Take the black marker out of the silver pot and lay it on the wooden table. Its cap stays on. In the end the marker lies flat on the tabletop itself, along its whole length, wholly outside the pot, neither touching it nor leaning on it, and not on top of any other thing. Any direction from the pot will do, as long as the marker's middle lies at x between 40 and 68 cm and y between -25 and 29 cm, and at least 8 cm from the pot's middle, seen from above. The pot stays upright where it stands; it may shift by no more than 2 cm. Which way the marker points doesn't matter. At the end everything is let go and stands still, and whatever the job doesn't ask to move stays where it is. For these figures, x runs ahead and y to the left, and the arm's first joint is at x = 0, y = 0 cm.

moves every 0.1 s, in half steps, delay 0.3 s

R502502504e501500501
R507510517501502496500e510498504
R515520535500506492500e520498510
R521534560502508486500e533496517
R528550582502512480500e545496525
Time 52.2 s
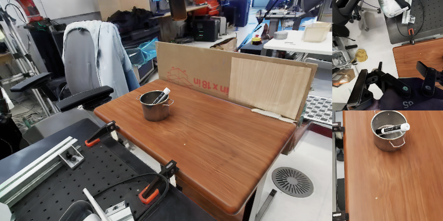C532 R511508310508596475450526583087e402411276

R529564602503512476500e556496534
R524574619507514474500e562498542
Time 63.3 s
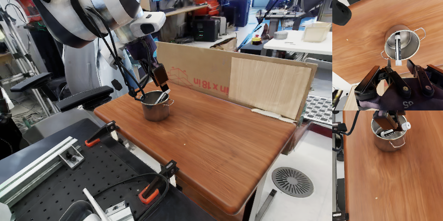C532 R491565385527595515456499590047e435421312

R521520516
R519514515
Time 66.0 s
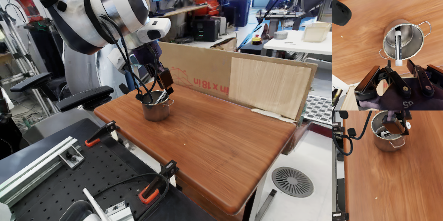C532 R494568387528595514456500590047e437424317

hold
hold
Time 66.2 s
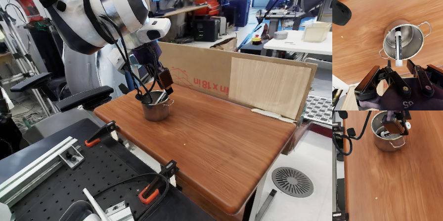C532 R494568387528595514456500590047e437423316

R499502499500500500488
R497504497500500500488
R497504497500500500460
R499502499500500500465
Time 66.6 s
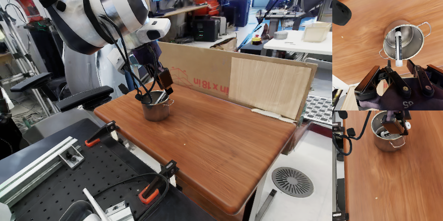C532 R494568387528595514456500590044e437423316

R501502499500500500467
R503500500500500500475
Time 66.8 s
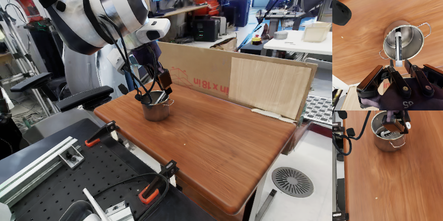C532 R494569387528595514456500590034e437423317

R503500500500500500484
R503500500500500500485
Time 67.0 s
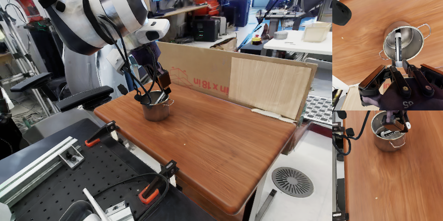C532 R493569387528595514456500590016e437423317

R503500500500500500485
R503500500500500500485
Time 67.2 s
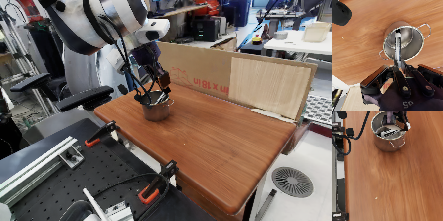C532 R493569387528595514456500590015e437423317

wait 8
R504478504
R509454505
R513418506497500503490
R514392502493500507490
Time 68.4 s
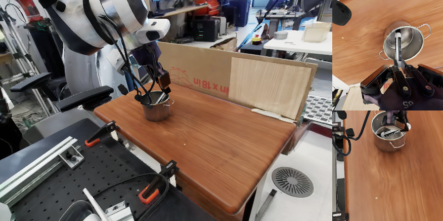C532 R494568387528595514456500590015e437423316

R522390482487500520490
R531400463480498534490
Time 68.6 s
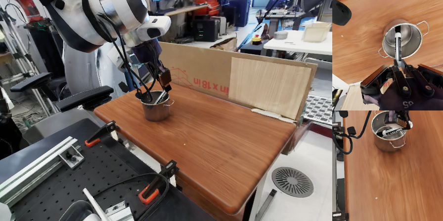C532 R495565388528595515456499590015e436422314

R539438441478496539490
R543472431480496544490
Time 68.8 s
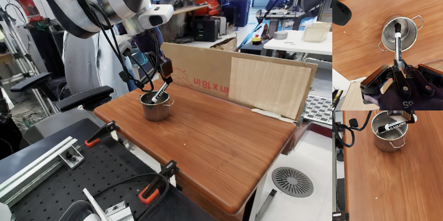C532 R497556388525596513458499591015e434419309

R535500446483496536490
R533522449483496536490
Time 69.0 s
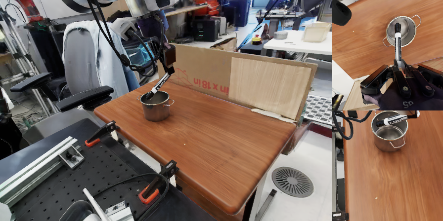C532 R500549384516599507458500591015e432417306

R534538453484498539490
R531542463486498536490
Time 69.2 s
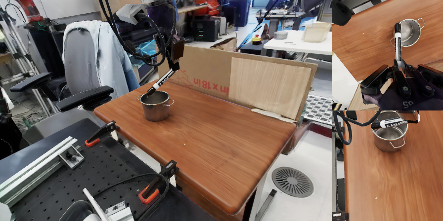C532 R504547377507600502457501590015e432417304

R535560470486500536490
R533574473486500536490
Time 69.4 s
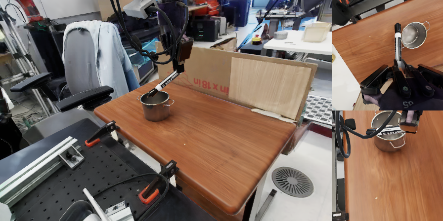C532 R505549372499600498457501590015e435418304

R530580479486500536490
R525592487488500535490
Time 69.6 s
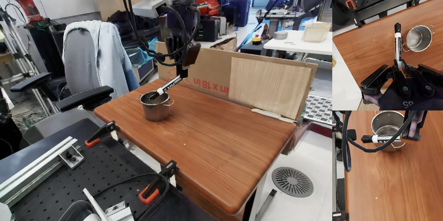C532 R507551368491599494457501590015e440420306

R520600496486500533490
R517604502487500532490
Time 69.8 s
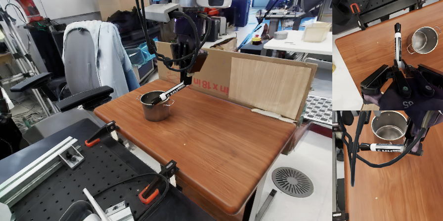C532 R509556365483598490456501590015e445423308

R512582508490500526490
R513576509495502520490
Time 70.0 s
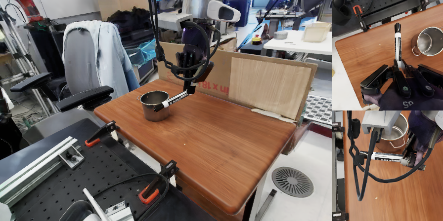C532 R510562363476596487456501590015e451428311

R510566509498502514490
R509558508499502510490
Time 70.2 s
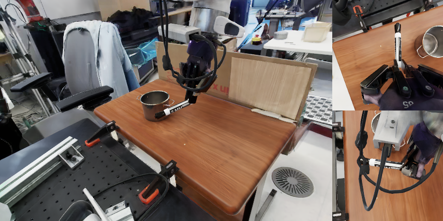C532 R510569362470594484456502590015e456433314

R506552505499502510490
R506546505499502507490
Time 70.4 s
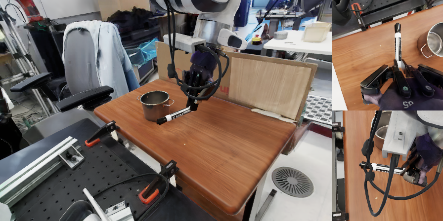C532 R511574363468593483456501590015e459437316

R507534507500502506490
R507530507
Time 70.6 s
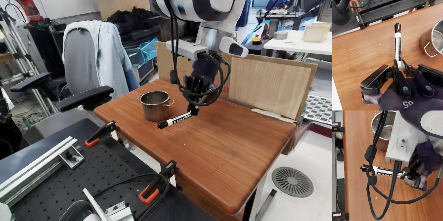C532 R511578363466592482456501590015e461439317

R507528507
R507530507
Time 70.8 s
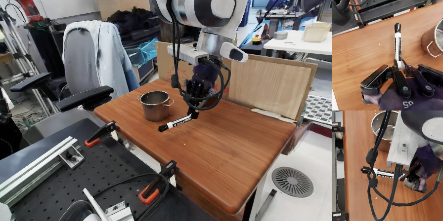C532 R511580362466592482456501590015e462441317

R507532507
R507534507
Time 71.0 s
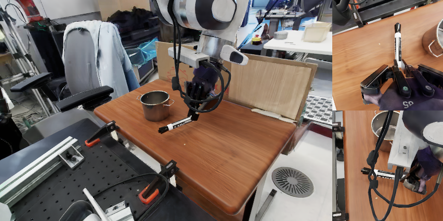C532 R511581363465592482456501590015e463442318

R509534505
R509528505
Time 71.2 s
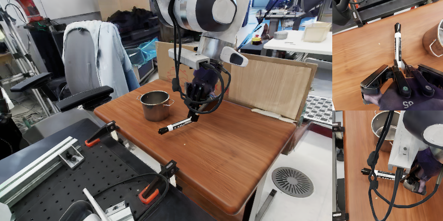C532 R511582362465592481456501590015e464442318

R509522505
R509518508
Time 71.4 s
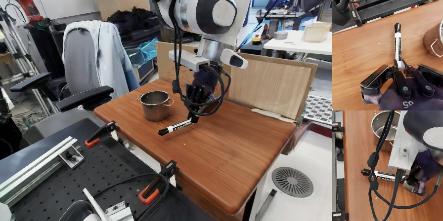C532 R511583362465592481456501590015e464443318

R509516508
R507514507
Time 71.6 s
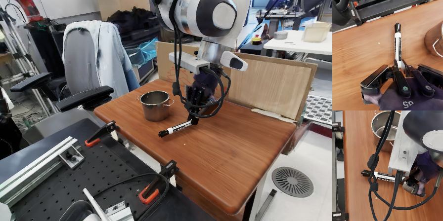C532 R511584362465592481456501590015e464444318

R503510506
R500506506
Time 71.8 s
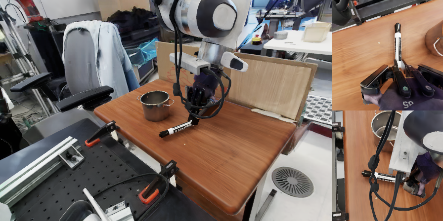C532 R512585363465592482456501590015e465444319

R497500506
R497498506
